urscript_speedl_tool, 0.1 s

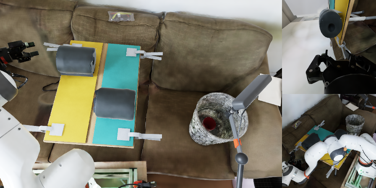R -473 815 622, 89 13 44, -17 98 7, 74. Camera 1413, 6 90 43, 100 -6 0

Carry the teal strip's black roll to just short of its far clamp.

speedl(in_tool([0.061, -0.217, 0.048, -0.22, 0.94, 0.50]), a=5)
rq_move(39)
